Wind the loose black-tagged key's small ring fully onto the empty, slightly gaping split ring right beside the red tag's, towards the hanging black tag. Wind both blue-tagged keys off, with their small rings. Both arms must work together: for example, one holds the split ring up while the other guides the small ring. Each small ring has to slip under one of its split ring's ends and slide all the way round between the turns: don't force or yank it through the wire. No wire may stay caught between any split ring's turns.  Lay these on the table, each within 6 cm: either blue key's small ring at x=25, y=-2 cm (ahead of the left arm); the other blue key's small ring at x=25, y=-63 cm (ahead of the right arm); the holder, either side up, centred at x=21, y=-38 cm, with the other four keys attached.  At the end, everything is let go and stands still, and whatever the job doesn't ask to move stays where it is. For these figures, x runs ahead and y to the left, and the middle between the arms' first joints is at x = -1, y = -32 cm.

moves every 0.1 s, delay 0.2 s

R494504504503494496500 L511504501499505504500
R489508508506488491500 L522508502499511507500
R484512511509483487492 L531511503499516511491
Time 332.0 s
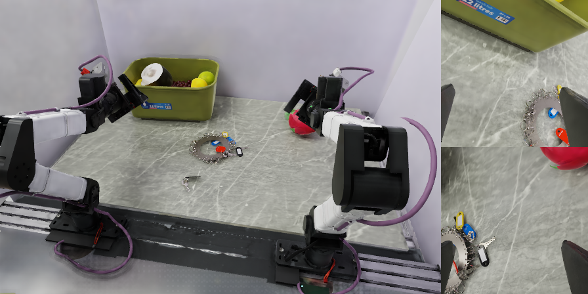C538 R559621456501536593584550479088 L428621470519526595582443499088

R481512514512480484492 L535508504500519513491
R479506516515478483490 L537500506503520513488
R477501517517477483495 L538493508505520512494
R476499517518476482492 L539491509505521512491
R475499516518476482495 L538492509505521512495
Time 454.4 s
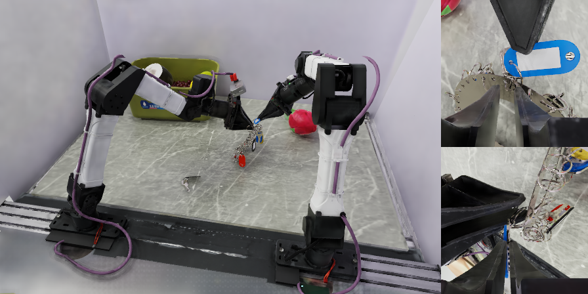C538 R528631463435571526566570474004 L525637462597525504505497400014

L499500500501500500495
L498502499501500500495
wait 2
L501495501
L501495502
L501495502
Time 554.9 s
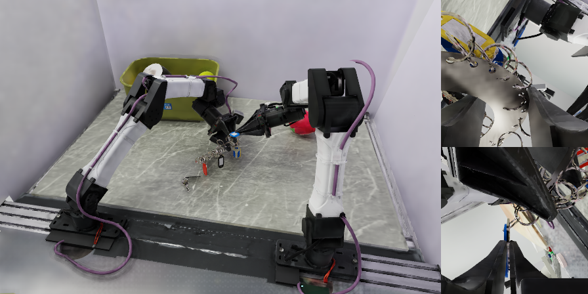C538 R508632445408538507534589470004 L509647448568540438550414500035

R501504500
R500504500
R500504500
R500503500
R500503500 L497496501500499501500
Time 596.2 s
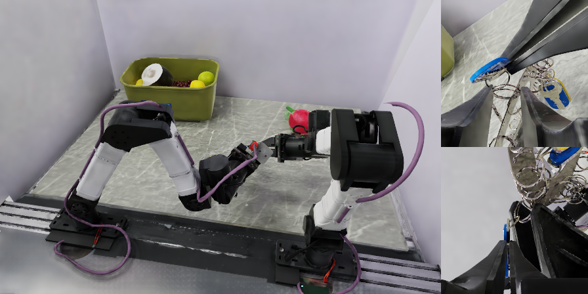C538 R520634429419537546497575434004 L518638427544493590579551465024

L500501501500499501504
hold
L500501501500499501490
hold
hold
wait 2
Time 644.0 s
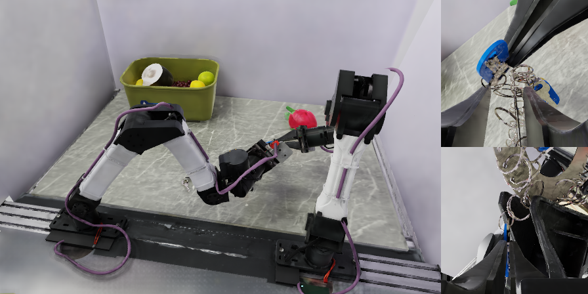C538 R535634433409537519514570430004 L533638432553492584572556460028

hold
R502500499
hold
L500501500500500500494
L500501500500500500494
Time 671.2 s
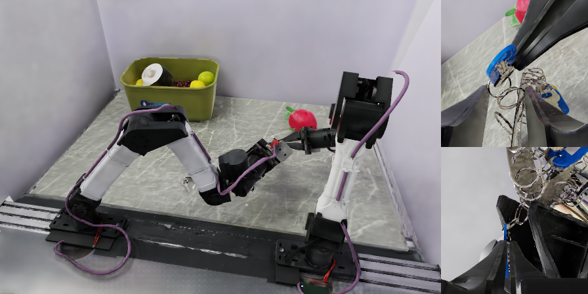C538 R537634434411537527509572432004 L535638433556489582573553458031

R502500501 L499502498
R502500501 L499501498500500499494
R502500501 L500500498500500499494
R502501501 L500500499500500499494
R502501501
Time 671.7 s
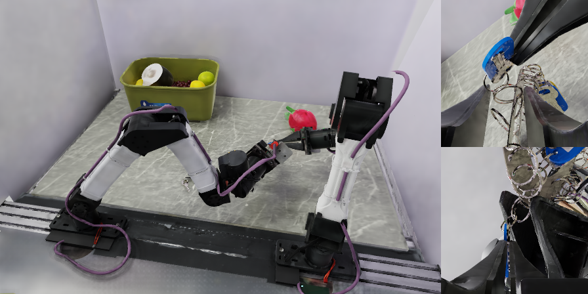C538 R537634433411537527509572431004 L535639432556489582573553458026

R502501501
R502501501
R501502500 L500501500500500500495
L500501500500500500495
L500501500500500500494
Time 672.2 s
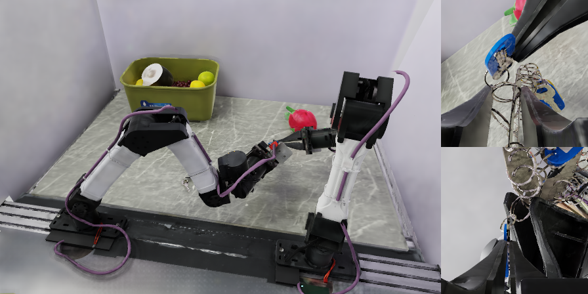C538 R538634433411537527509573432004 L535638432556488582574553458024

R501502500 L500501501500500500504
L500501500500500501490
hold
hold
hold
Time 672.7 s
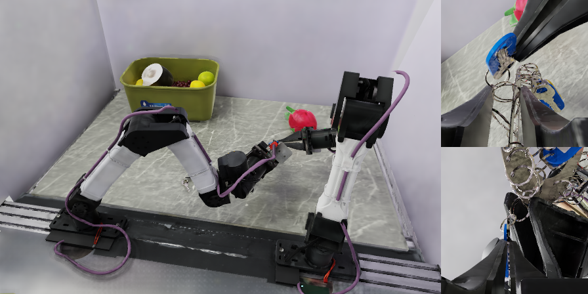C538 R538634433411536527509572431004 L535638432556488582574553458023

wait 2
R502502499501501499497
R503502498501502498497
R504503497502503498497
R505504496503504498497
R505504495504504497497
R503502495504503497497
R502502496504503497497
R503503497503504498497
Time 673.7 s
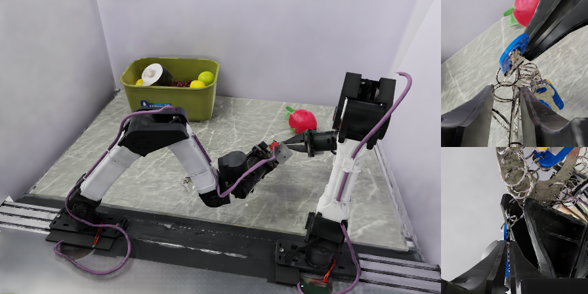C538 R540635433412536531507574433004 L535639432556488582573553457023

R503503497502504498497
R503503497502504498497
R504502498502503498497 L499499501500500499504
R504502497503503498497 L499498502
R505503497502502498497 L499498502500500499490
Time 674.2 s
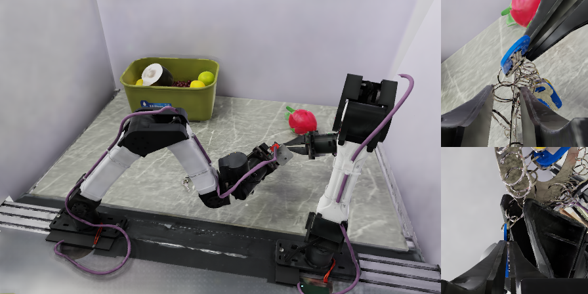C538 R540636432413536534506575434004 L535639431557489581572554457023

R505503497503502498497 L498498502
R506503497503502497497 L498498502500499498504
R506503497503502497497 L497498503
R506503497503502497497 L497498503499498498490
R505503497503502497497 L497498503
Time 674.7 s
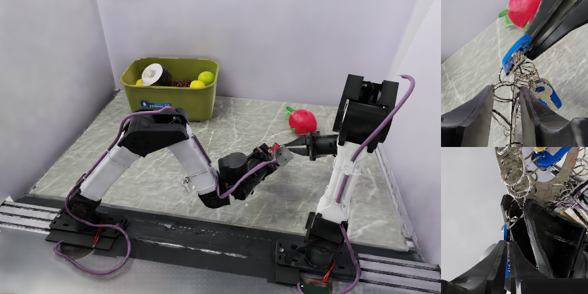C538 R541636431413536535505575435004 L536639430558489580571554456023

R505503498502502497497 L497498503499498498504
R505503498502502497497 L497498503499498498500
R505503498502502496497 L497498503499498498490
R504502499502502496497 L497498503
R504502499502501497497 L496498503500497499504
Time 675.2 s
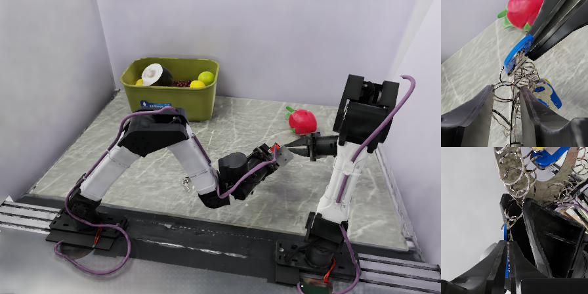C538 R541636431413535536504576435004 L536639430559489580571554455023

R503503501501501497497 L496498504500497500500
R503503501 L496499504500497500490
R503503501 L496499504500497500490
R503503501 L496499504500497500504
R503503501 L496499504500497500500
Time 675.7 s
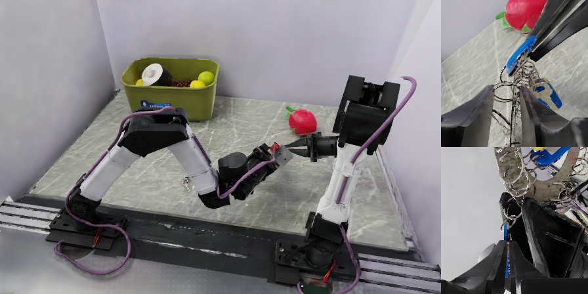C538 R542636430414535537504577436004 L536639430559489580572553454023

R503503501 L496499504500497500490
R503503501 L496499504500497500490
R503503501 L496499504500497500504
R502503501 L496499504500497500500
R502503501 L496499504500497500500
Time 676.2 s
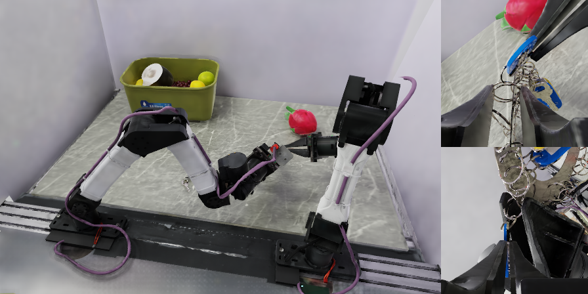C538 R542636430414535537504577436004 L536639430559489580572553454023

R502503501 L496499504500497500490
R500503500 L498499502
R494501498 L506499496502504502504
R493500498498498501497 L510498492502507502500
R494499498498498501497 L511498491502507502500
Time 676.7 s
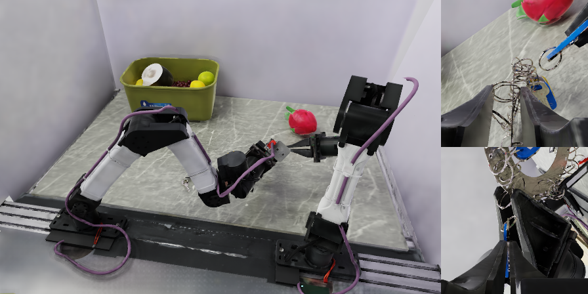C538 R545637432417537540505578438003 L532639433551489586577551461023

R494499498 L511498491502507502490
R496499498 L511497492502507501490
R498499498 L509498493502506501504
L507498495501504501500
L504498497
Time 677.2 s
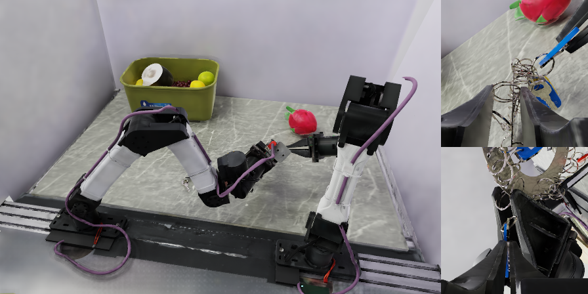C538 R543637431416538539506578437003 L533639433553489584575552459023

L502499498500501500490
hold
L500498500500499499504
L500498500
L500498500
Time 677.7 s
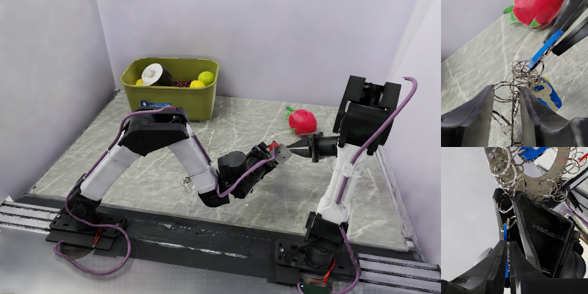C538 R543637431416538538505577436003 L535639432556489582573554457023

L500498500500499499490
hold
R505501500505495496497 L500498500500499499504
R509501499510491491497 L500498500
R513503500514487487497 L500498500
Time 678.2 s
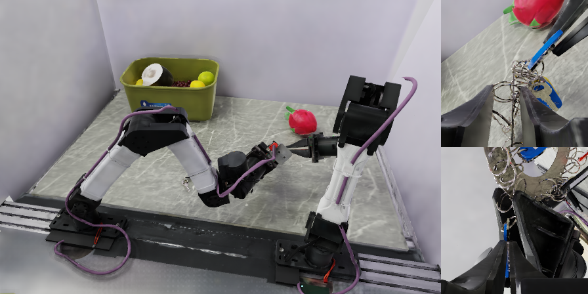C538 R543637431415538538505577436003 L535639432556489582573554457023

R516506500517485484497 L499498501500499499490
R515510497517484484497 L499498501
R516512495517483483497 L500498501500499499504
R517512495517483483497 L500498501
R519513496517483482497
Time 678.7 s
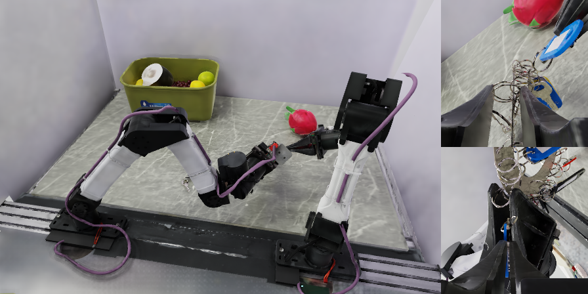C538 R546636430416544532525584452003 L535639432556489582573554457023

R519513496517483483497 L500499500500500499490
R519514497517483483497
R519515497517483483497 L500500500500500499504
R519515498517483482497
R520514498518483482497
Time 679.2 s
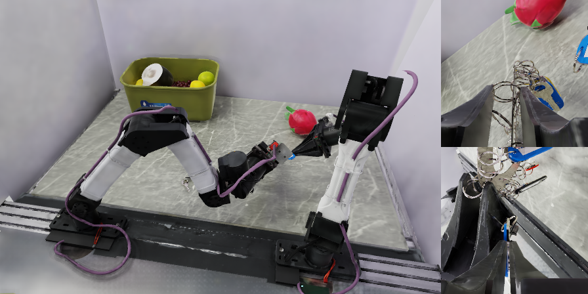C538 R550639429420554526549584476003 L535639432555489583573554458023

R520513499519483482497 L500500500500500500490
R520511500519482481497
R520509501520482481497 L500501500500500500504
R520509502521482480497
R521509503522482480497
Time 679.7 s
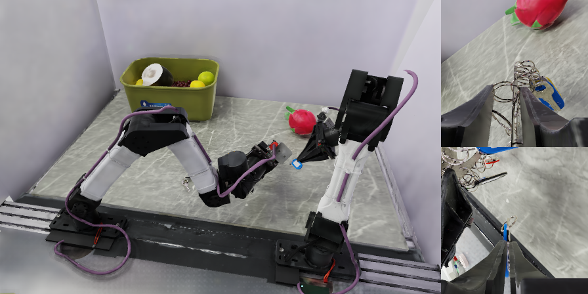C538 R555644426427564522567575503003 L534639432555489583574553458023

R521510503522482480497 L500501500500500500490
R520512502521482481497
R519514501520482481497 L500501500500500500504
R519515502520482481497
R519514503521482480497
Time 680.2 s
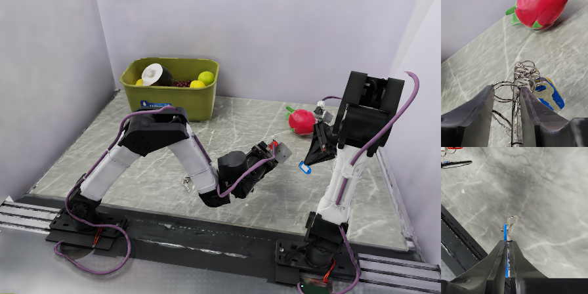C538 R560646425435572524576559528003 L534638432555488583574553458023

R519513504521481480497 L500501500500500501490
R520513505521481480497
R520513506521481480497 L500501500500500501504
R519513506521481480497
R520512507521482480497
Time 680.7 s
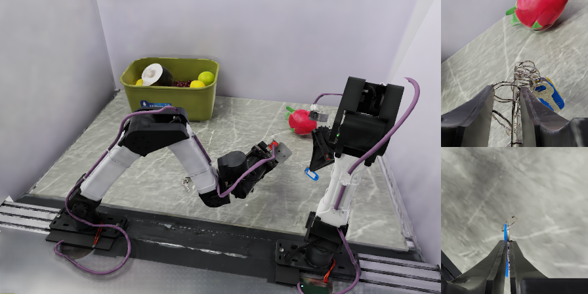C538 R564650423445578528577536552003 L534638432555488583574553458023

R519514509517484483497 L500501500500501501490
R518517510513487485497
R516519510509489488497 L500501500500500501504
R514519509507491490497
R513516509505493491497
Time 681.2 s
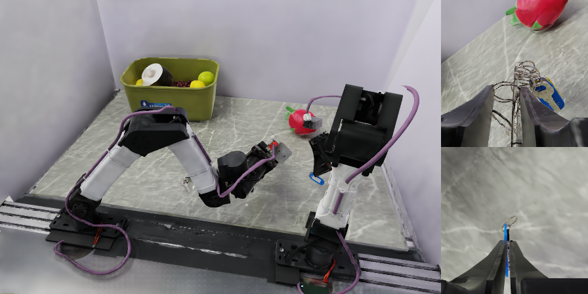C538 R567655422453582533570512570004 L534638432555488583574553458023

R511512509504495493497 L500501500500501501490
R510512508503495494497
R508513507503495495497 L500501500500500501504
R508515505502495495497
R508516505502495494497
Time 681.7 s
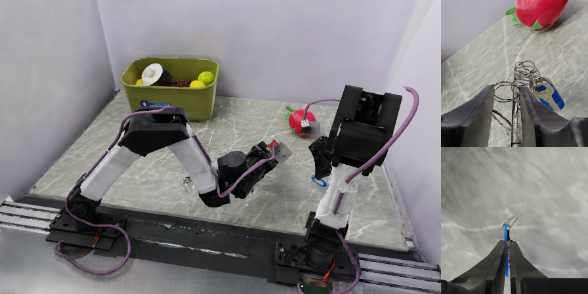C538 R569658422456583534567506574004 L534638432555488583574553458023

R507513506502495495497 L500501500500500500490
R507510506502496496497
R506507506502497497497 L500500500500500500504
R505507506501497497497
R505507505501498497497
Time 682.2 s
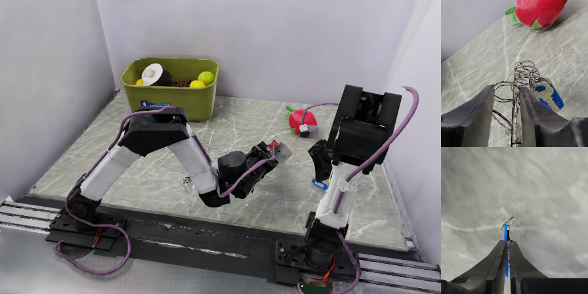C538 R570661422457584533565503576004 L534639432555488583574553458023

R505506505501498497497 L500500500500500500490
R504505504
R503503503 L500500500500500500504
R501502502
hold
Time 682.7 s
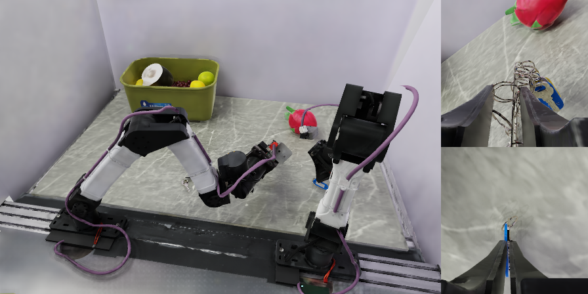C538 R571662424459585533564501577004 L534639432555488583574553458023

L500501500500500500490
hold
L500501500500500500504
R500502499
R500505499
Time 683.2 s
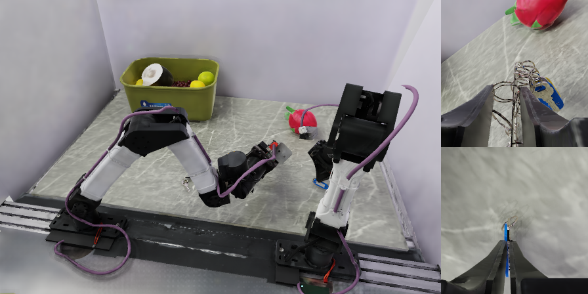C538 R571663424459585533564500577004 L534639432555488583574553458023

R500504499500500501514 L500501500500500500490
R500503500500500501509
R501500501500500500508 L500500500500500500504
hold
hold
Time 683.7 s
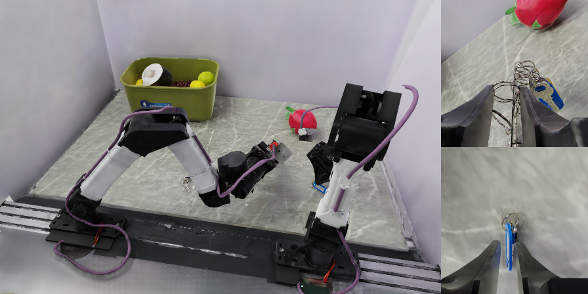C538 R571664423459585532563501577013 L534639432555488583574553458023

L500500500500500500490
hold
R501499501501501500513 L500500500500500500504
R501499501501501500513
R501499501501501500510
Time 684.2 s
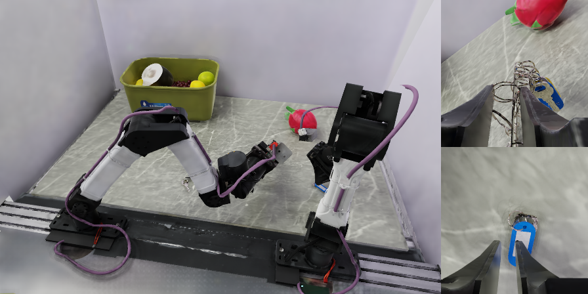C538 R571664423458585532563501577014 L534639432555488583574553458023

L500500500500500500490
hold
L500500500500500500504
R499495500
R499491500
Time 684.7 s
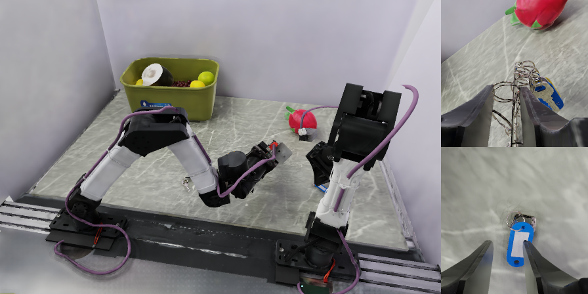C538 R571664424459585533563501577026 L534639432555488583574553458023

R499491500 L500500500500500500490
R500491500
R500492501 L500500500500500500504
R500493501
R500493502
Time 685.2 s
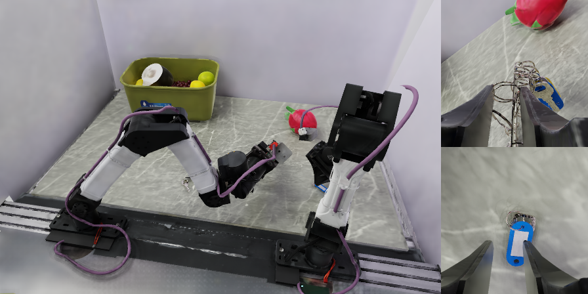C538 R571664424459585533563500577026 L534639432555488583574553458023

R500493502 L500500500500500500490
R500493502
R500495502 L500500500500500500504
R500498500
hold
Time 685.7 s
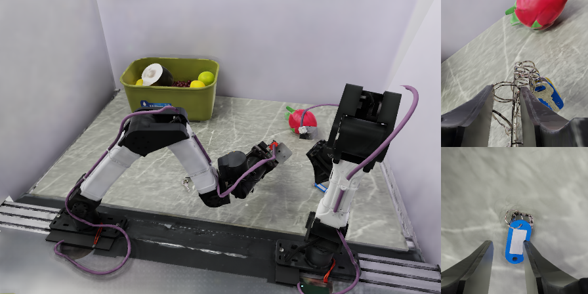C538 R571662424459585534563499577026 L534639432555488583574553458023

L500500500500500500490
hold
L500500500500500500504
R495494503504499506500
R490487506508499512500
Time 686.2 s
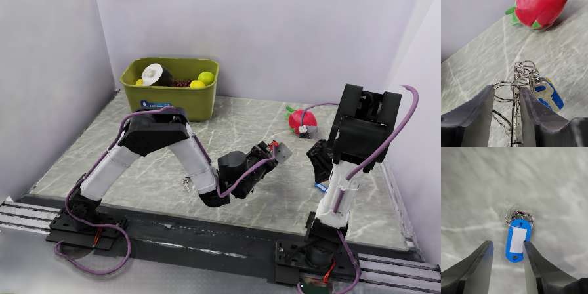C538 R571662424459585534563500577026 L534639432555488583574553458023

R483483509513498517495 L500500500500500500490
R479481511516498519495
R474482513518497520492 L500500500500500500504
R470485512518496521495
R469489511518496522492
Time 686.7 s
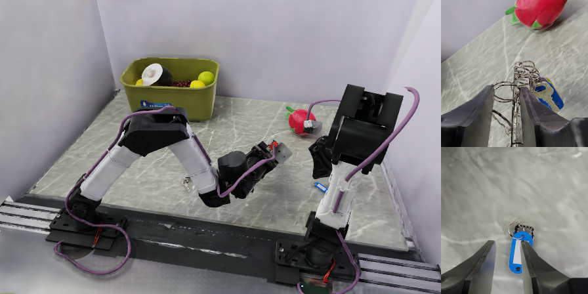C538 R568657426449575541565502576021 L534639432555488583574553458023

R470490513519497522495 L500500500500500500490
R471490514520497522494
R472489515520498522500 L500500500500500500504
R480490513516498516500
R482490513515498515500
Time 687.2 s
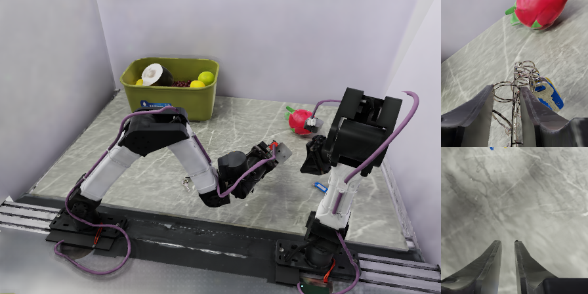C538 R558654429432553551562504578011 L534639432555488583574553458023

R483490513514499514500 L500500500500500500490
R482493510513499515500
R485494507510498511500 L500500500499500500504
R487492508511497509490
R488492508510497508490
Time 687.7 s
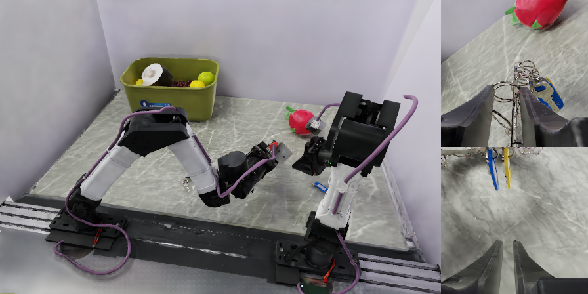C538 R552653432426534558563504578010 L534639432555488583574553458023

R486496504509497509500 L500500500500500500490
R485497504508497510500
R486497505508497509500 L500499500500500500504
R488497504508497507500
R492495504507498504500
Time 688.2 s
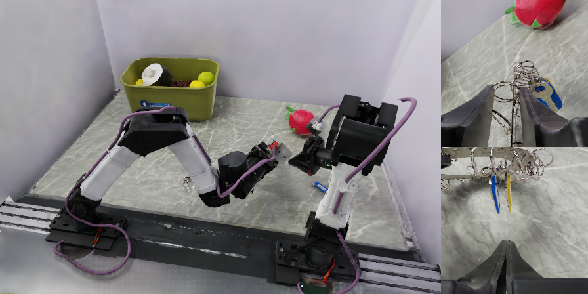C538 R549651435423521560562504578000 L535639432555489582573553458023

R495495502506498502500 L500499500500500499490
R496497501504498501500
R495500498502498501500 L500499500500500499504
R495503497
R495503496
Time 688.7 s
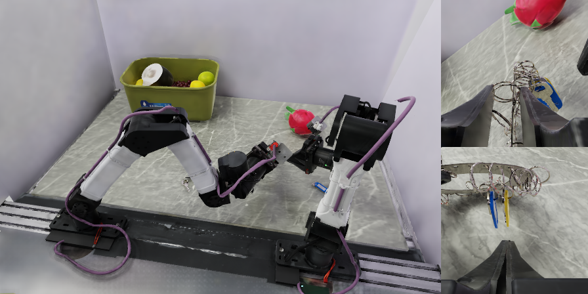C538 R548649437422515561562502578000 L535639432555489582573553458023

R497503498 L500499500500500499490
R499501499
L500499500500500500504
hold
hold
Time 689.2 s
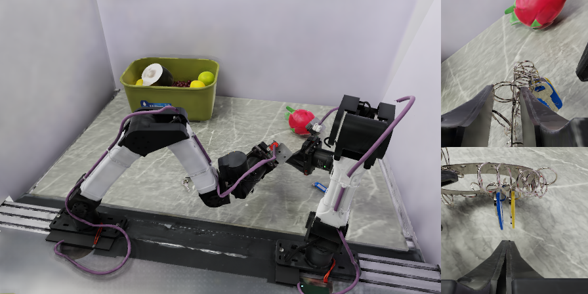C538 R547650436421514560561502579000 L535639432555489582573553458023

R496500500500500500514 L500500500500500500490
R493500500500500500512 L500500500
R491500500500500500511 L500499500500500500504
R494499502
R496498504
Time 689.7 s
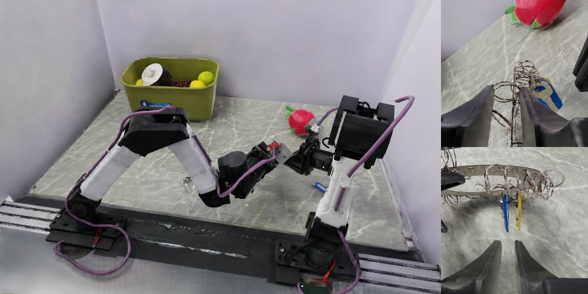C538 R545650435420513558559502581012 L535639432555489582573553458023

R497498505500503499500 L500500500500500500490
R498498506500504498500
R500499506500504498500 L500499500500500500504
R503499506500504498500
R505499506501504498500
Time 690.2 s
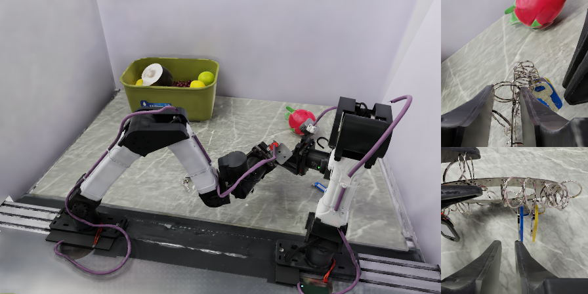C538 R541649434418512557557503582012 L535639432555489582573553458023

R505499506501504498500 L500500500500500500490
R505499506501504498500 L500500500
R505500505500504498500 L500500500500500500504
R504500504500504498500
R503500503500503499500
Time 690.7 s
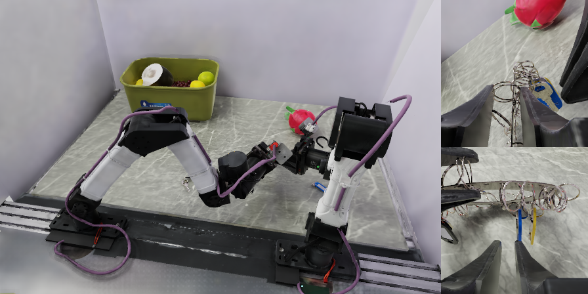C538 R541649435419512557558502581012 L535639432555489582573553458023

R502499502 L500500500500500500490
R501498501
L500500500500500500504
hold
hold
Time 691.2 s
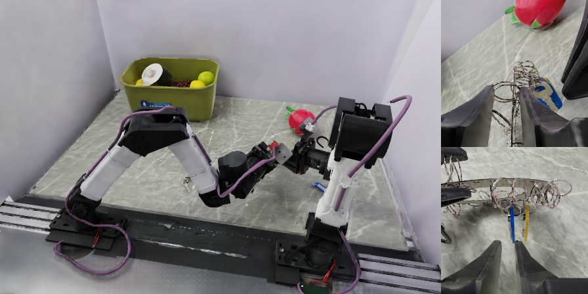C538 R542649436421514560561502579012 L535639432555489582573553458023

L500499500500500500490
hold
R498500502 L500500500500500500504
R495501504
R496501504
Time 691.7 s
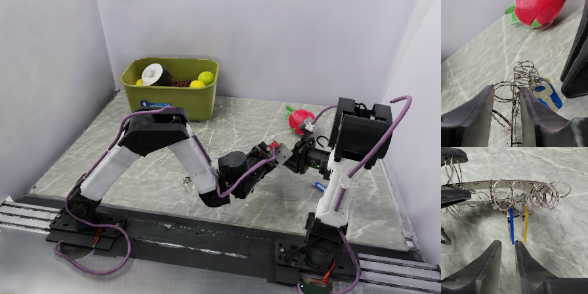C538 R542649436421513560561502579012 L535639432555489582573553458023

R494503504 L500500500500500500490
R495505505
R494506505 L500500500500500500504
R494506505
R497505504
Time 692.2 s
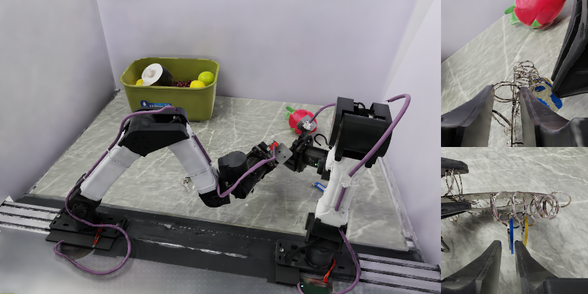C538 R540648437421513559560500580012 L535639432555489582573553458023

R499504503 L500500500500500500490
R500504502499501500494
R500504501498500500494 L500500500500500500504
R500505501498500500490
R499505500
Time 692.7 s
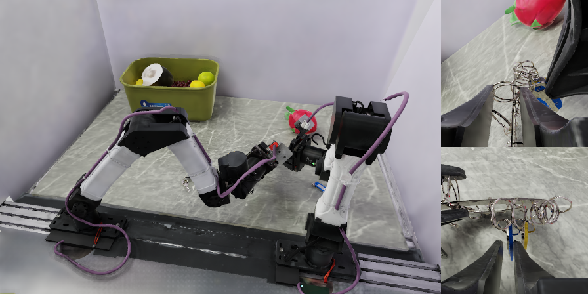C538 R539648438421513560560500580007 L535639432555489582573553458023

R500505501 L500500500500500500490
R500504501
R500503501 L499498500500500499504
R499502500 L499498500
R500502499 L499498501
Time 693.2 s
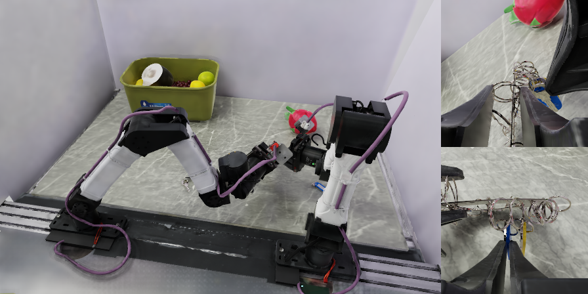C538 R539649439421513560560501580004 L535639432556489582573554458023

R500502499 L499498501500500499490
R500502499 L499498500
R500502499 L500498500500500499504
R500502499
R500502499 L499498500
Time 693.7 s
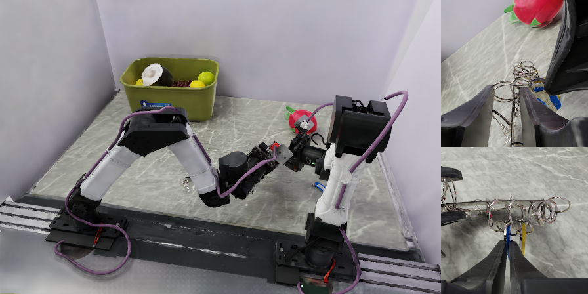C538 R539649439421513560560501580004 L535639432556489582573554458023

R500502499 L500498500500500499490
R500502499
L500498500500500499504
R500502499
hold
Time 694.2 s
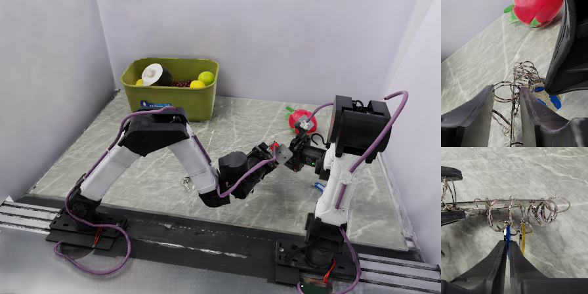C538 R539649439421513560560501580004 L535639432556490582573554458023

L499498500500500499490
hold
L500498500500500499504
hold
L500498500500500499490
